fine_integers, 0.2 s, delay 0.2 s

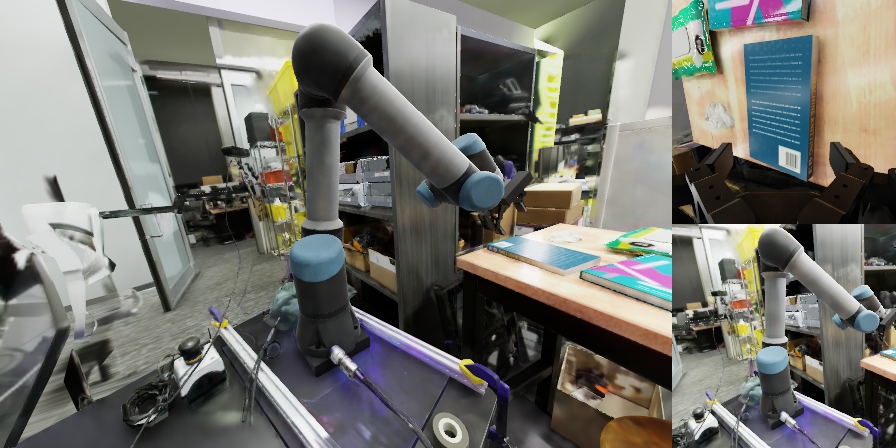R 574 -113 110, 60 -15 -79, -77 19 -61, 85. Camera -163 -421 322, 45 86 -24, 87 -49 -12
57361,-11327,11049,-16308,20798,-7129,8471

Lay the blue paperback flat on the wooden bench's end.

done
